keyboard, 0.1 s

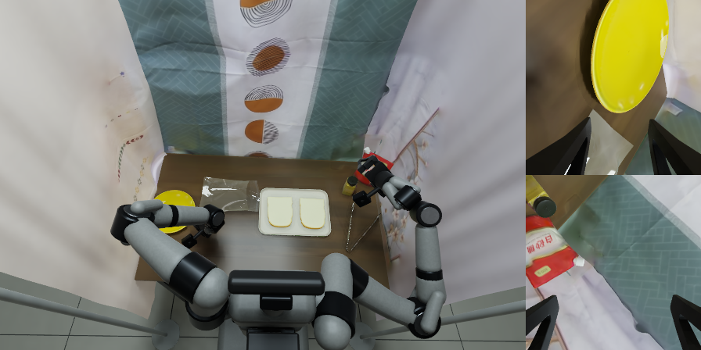R 368 825 534, -14 62 77, -70 -61 37, 89. L -254 1086 465, -62 64 46, -51 -77 38, 45. Camera 1186, 1 85 53, 100 -1 0

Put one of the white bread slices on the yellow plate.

R> a2 f12 w13 k1 q1 j1
